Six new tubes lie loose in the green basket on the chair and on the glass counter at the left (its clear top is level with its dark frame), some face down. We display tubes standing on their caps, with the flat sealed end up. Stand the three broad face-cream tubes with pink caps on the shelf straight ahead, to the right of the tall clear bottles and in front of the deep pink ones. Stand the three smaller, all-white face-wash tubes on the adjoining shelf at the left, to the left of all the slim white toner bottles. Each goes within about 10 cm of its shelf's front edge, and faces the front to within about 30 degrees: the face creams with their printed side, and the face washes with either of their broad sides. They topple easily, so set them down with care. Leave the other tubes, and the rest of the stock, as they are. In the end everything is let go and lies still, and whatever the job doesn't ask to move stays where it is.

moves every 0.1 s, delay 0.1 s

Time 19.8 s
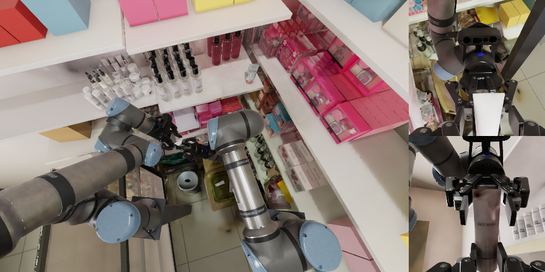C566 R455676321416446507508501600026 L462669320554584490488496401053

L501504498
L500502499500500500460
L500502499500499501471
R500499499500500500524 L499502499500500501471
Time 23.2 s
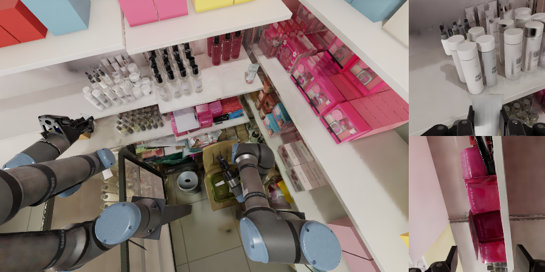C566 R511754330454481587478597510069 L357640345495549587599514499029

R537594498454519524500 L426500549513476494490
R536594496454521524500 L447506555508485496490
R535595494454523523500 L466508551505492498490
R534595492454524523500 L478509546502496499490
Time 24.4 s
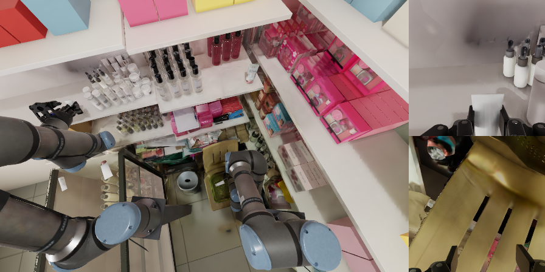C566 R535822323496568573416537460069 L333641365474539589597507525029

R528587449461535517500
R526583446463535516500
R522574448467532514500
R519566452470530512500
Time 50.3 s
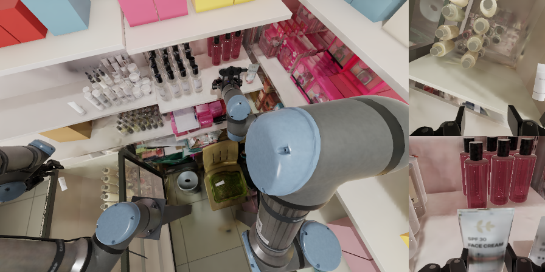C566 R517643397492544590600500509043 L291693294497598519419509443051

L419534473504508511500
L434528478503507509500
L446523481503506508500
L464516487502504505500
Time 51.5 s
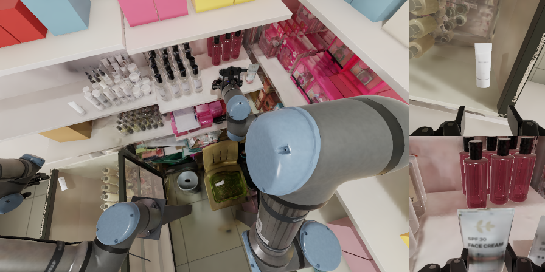C566 R517643397492544589600500509043 L263705285485596525413500451051

hold
R500505500 L503509496
R500511500 L504519493
R500514500 L506534488
R500517500 L508546485
R500513500500500500519 L507557487
R500510500500500500519 L505564489
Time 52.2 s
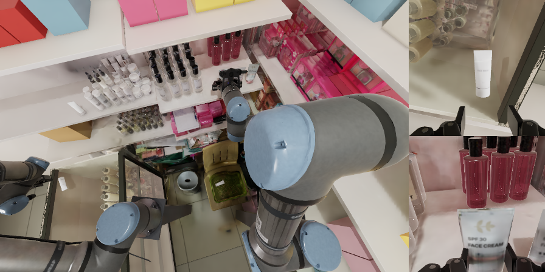C566 R517645397492544590600500509043 L264711283485596525413500451051

R500506500500500500519 L502562495
R500504500500500500519 L500558501
R500503500500500500519 L497546504
R500503500 L497537506
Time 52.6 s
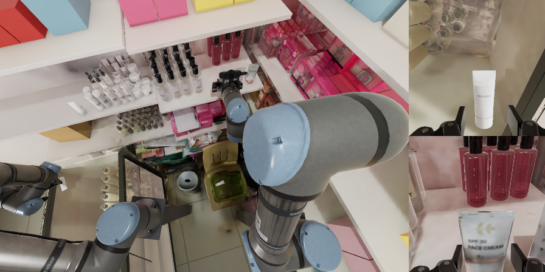C566 R517646397492543590600500509060 L265726281486596525413500451051

R500503500 L498524505
L499515504
L499508502499500499460
L499504502499500499460
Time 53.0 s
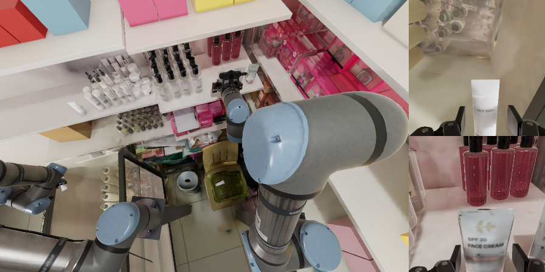C566 R517647397492543590600500509062 L264733282486596526413500451051

L499502501499500500460
hold
L500500500500500500462
L500500500500500500472
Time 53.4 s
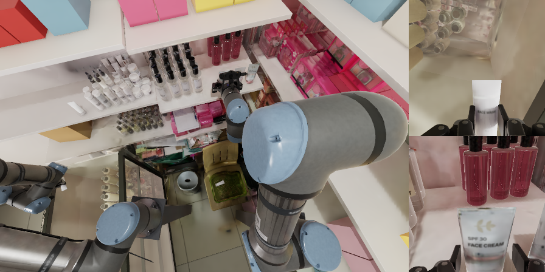C566 R517647397492543590600500509062 L264734283486596525413500451028

L501499500500500500472
L501499500500500500472
R501497491 L501490500
R502495481 L501480500
R503489465 L502463502501497499490
R504484451 L503449504502495499490
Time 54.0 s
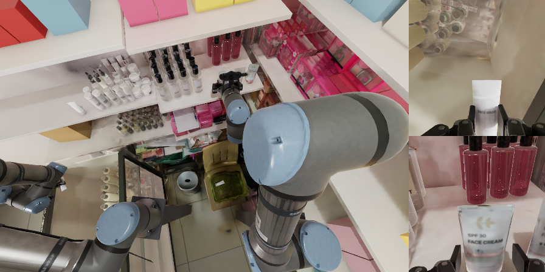C566 R517647395492544590600500509062 L264732283486596525413500451028

R505499437497501501500 L512442512507485495490
R505515427494503503500 L521438520512476491490
R504544428489506506500 L530439528516467487490
R503567432486508508500 L536441533519460484490
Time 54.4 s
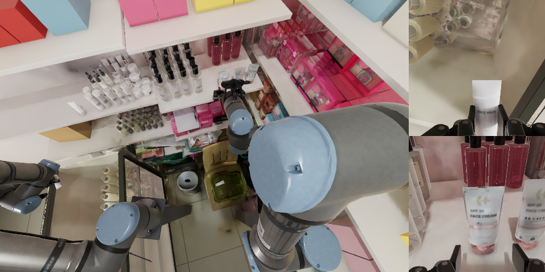C566 R518648379492546588600502508062 L267718286487595529421507439028

R502585440483510509487 L540444536521457482490
R500598447481511510487 L541446538522455481490
R499605453480512510487 L542448539522454480490
R499609457480512510490 L542449540522454479490
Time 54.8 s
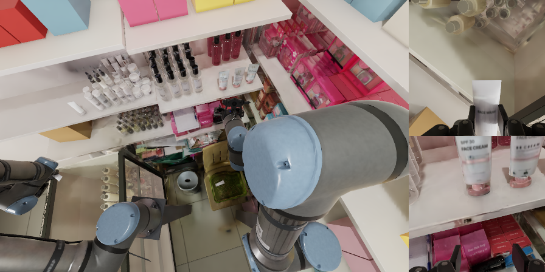C566 R519665366495557582600509500058 L275706293488591539446527420028

R498610460480513510495 L542449540522455478490
R498611462480513509500 L542449539523455477490
R498612463480513509500 L542448539523456476490
R497613464480514509500 L542448538524457475490
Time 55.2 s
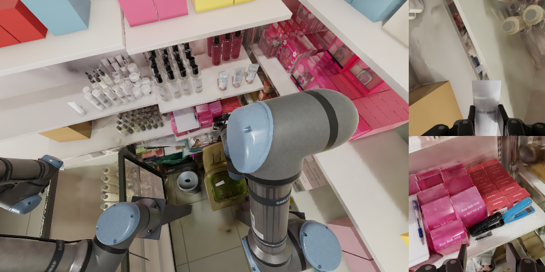C566 R518692357497569572598517488049 L285694303487585550486549414028

R497612465481514509500 L542448537525458473490
R497613465481514509500 L542448536526459473490
R497612464482514509500 L541447535527461471490
R496612464482515509500 L540447534528463471490
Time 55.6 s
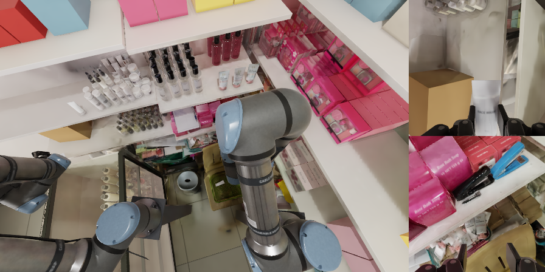C566 R517719348499580560594521473049 L295682312484577562527564428028

R496612463482515509500 L539447532529465470490
R496612463483515509500 L538447530530467469490
R496613462483515509500 L537447529531469468490
R497612461483516508500 L536446527532471467490
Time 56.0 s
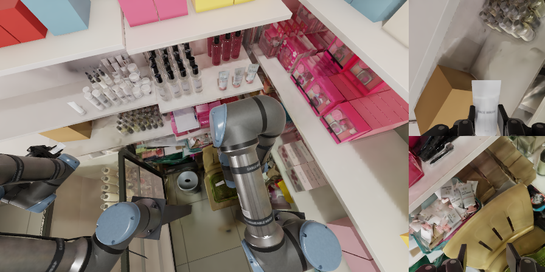C566 R517746340499588547588523459049 L305670320481565573562566458028

R497612460483516508500 L535447526533474467490
R497612460484516508500 L534447525534476466490
R496611459484516508500 L532448525535479466490
R496611459484517508500 L530450525535481465490
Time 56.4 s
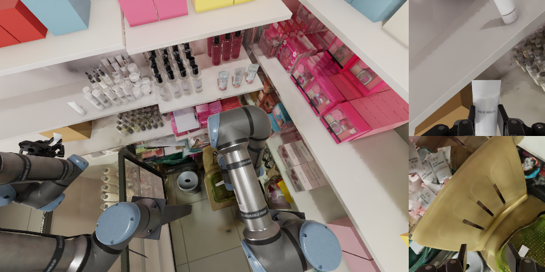C566 R516773331498594534580522444049 L313657327477549584585553492028

R496611458485517508500 L527454530536484464490
R497611457485517508500 L524457535536487464490
R497610457485518508500 L516468549533490467490
R498610456485518508500 L507477562530492471490
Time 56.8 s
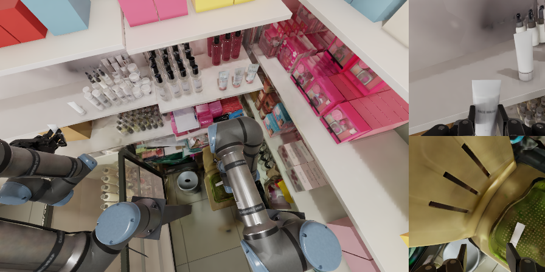C566 R515800321496597522570519431049 L319646334476529593595524517028

R498609456485518508500 L499490566521495480490
R498609455486519508500 L493500567513497487490
R497606455486518508500 L491505557507499493490
R497603456487518508500 L491507548504499497490
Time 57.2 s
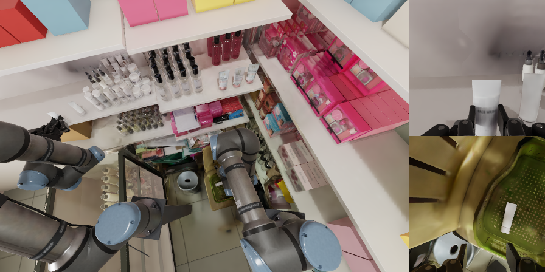C566 R514826310492599511558514420049 L319643349475516596597501525028

R498593459488517507500 L493505533
R498584463490515506500 L495503521
R499569469492513505500 L497502511
R499556474493510504500 L499501506
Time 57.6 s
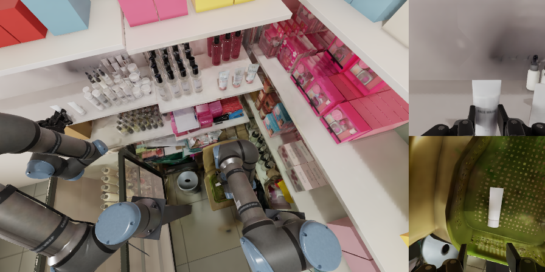C566 R513849300487599503545509411049 L318644358475514596597499526028

R499538482495507503500 L499500503
R500524489497505502500
R500513494498503501500
R500507497
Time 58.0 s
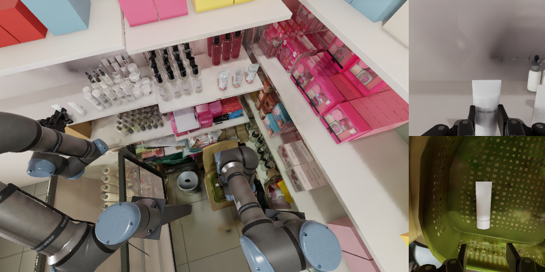C566 R513860296484599499539506408049 L317644359475513596597499526028

R500504499
R500502500
hold
hold
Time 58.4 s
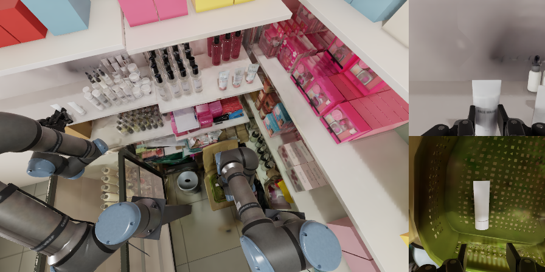C566 R513861295484599499538505408049 L317644359475513596597499526028

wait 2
R501509501 L501505499
R501518502 L501509498
R501533503 L501512498
R500544504500499500500 L501513498
R498553504 L501510498500501500523
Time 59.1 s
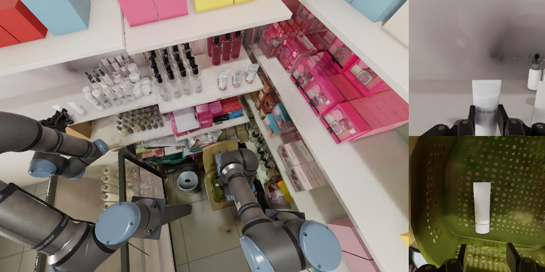C566 R513865296484599499537505407049 L317646359475513596597499526028

R497559503 L501507499500501500523
R495557502 L500504500500501500523
R494553500 L500502500500500500523
R494543499 L500501500500500500518
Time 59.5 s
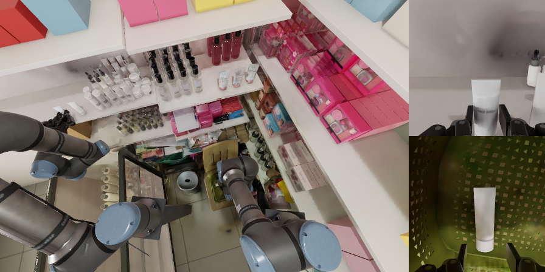C566 R513879297484599499538505408049 L318647359475513596597499525041

R495534499
R496523499
R498514499
R498507499500499500460
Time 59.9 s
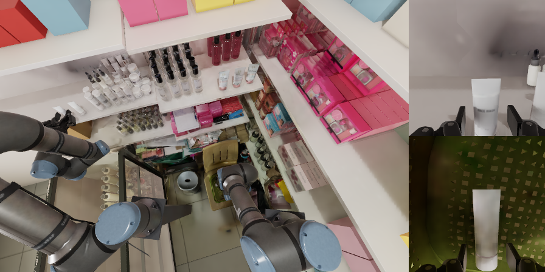C566 R512888297484599498538505408049 L318648359475513596597499525051

R499503499500499500460
R499501499500499500460
hold
R499500500500500500462
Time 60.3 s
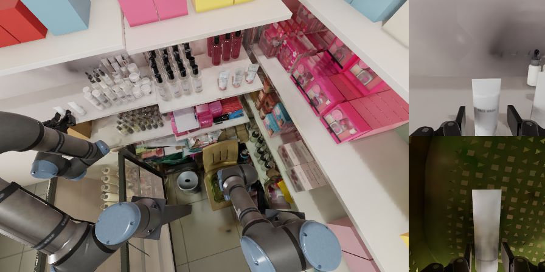C566 R511889296484599498538505408032 L318648359475513596597499525051

R499500500500500500473
R500500500500500500473
R500500500500500500473
hold
R500491500 L502499491
R500481500 L505497482
R500464500 L508494466
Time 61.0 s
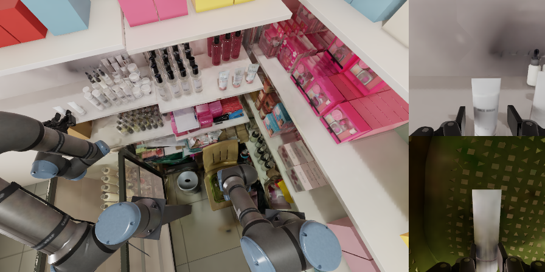C566 R511889296484599498539505408027 L318648358475514596597499525051

R499449502 L511491452
R499430503502500500490 L529489445496505502500
R498416503503499501490 L546489442492510504500
R492404508510495503490 L570490452486519507500
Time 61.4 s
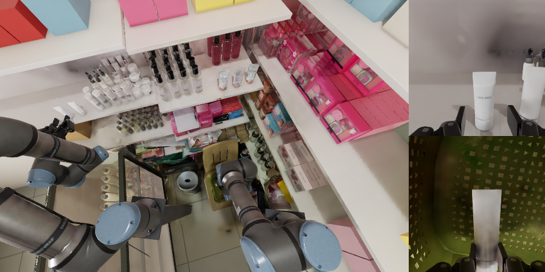C566 R511878296484599498539505408027 L321646348476515596597499524051

R486396513516492505490 L588493464481526509500
R478392519525487508490 L602496476478532511500
R473389523531484510490 L610499485477536512500
R469389525536482511490 L615502491478539513500
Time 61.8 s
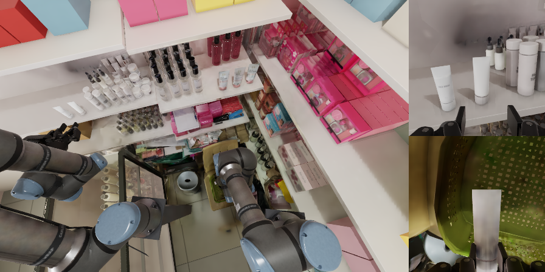C566 R508854298480597509544517412027 L340645339493528596600508505051

R466388526539481512490 L617504494479542513500
R464388526541480512490 L617506494480543513500
R463387526543480512490 L617507493481545512500
R463387525544480512490 L616508491482546512500
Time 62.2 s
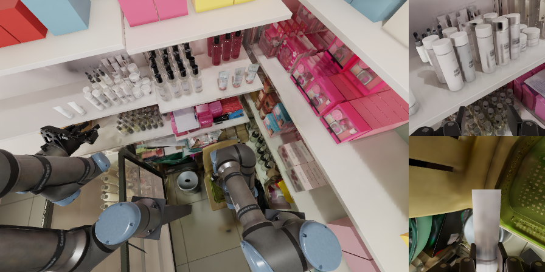C566 R500828305467588534553547430027 L368645338520546586594517469051

R463387523544481512490 L614508489483547512500
R463386521544481511490 L613507486483548512500
R464386520545482511490 L612507483483549512500
R464386518545482511490 L609505480483549513500
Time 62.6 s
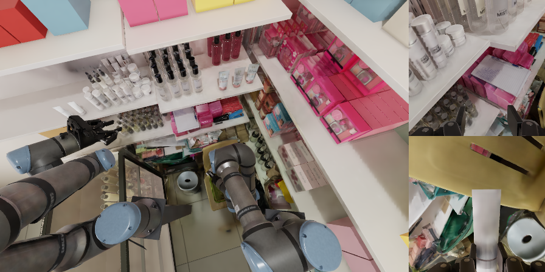C566 R491801311451567556556573461027 L396648336545561565573517433051

R465385517546482510490 L607504477483550513500
R465385515546483510490 L604504474482550513500
R466385514546483510490 L602504471482551513500
R467385513547484510490 L599509470483548513500
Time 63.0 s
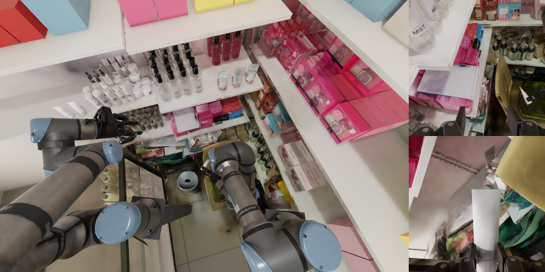C566 R482774315437538568552586500027 L422649332559574533537511408051

R467385512547484510490 L596513469484546512500
R468385511548484509490 L583523473487537510500
R469385510549485509490 L572531477490528508500
R469385509549485509490 L554534484494518505500
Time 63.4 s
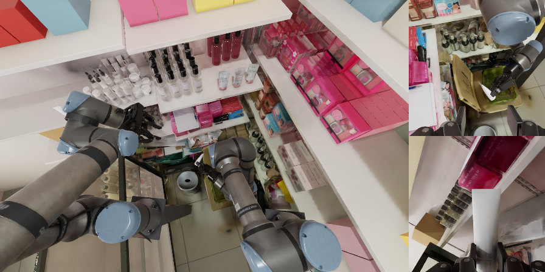C566 R474746318426506567541582539027 L445653325557582500500500400051

R470385507550485509490 L540534489497510503500
R470386506550485508490 L525526493498505501500
R471386505550485508490 L514517496
R473389504549486507490 L507510498
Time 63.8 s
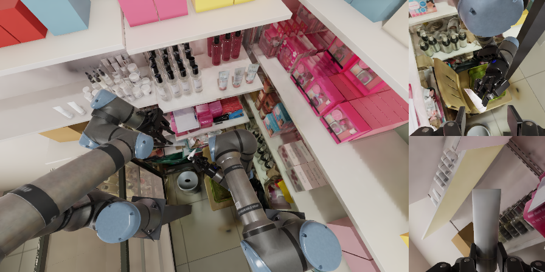C566 R466719320419475552528561574027 L456660322554584490488496401051

R474392504548486507490 L503505499
R477403503544488506490 L502502499
R479412502540489505490
R483428502533492504490
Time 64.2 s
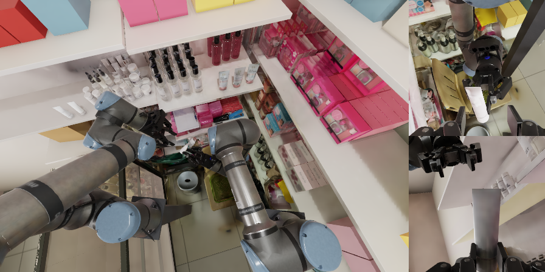C566 R460693321416454528515529595026 L457662321554584489488495401051

R486441501528493503490
R491459501519495502490
R494474500512497501490
R497485500507498501490
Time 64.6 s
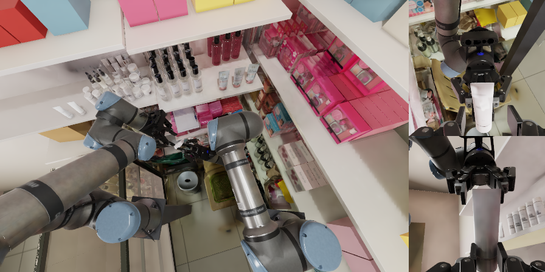C566 R456678321416447511509506599026 L457662321554583489488495401051

R499492500504499501490
R500496500
R500497500
hold
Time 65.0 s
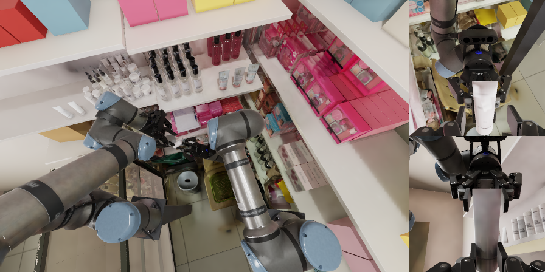C566 R456676321416446507508501600026 L457662321554583489488495401051

hold
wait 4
L504506500
L509511499
L513518498
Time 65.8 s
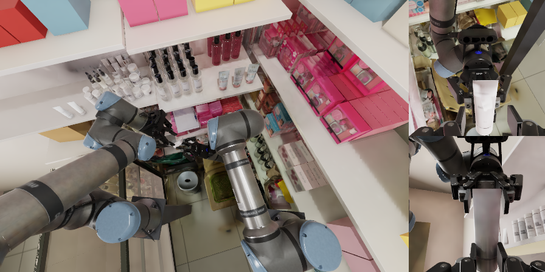C566 R456675321417445507507501600026 L457662321554583489488495401051

L516523496
L515523496
L514521496
L510515497500499500460
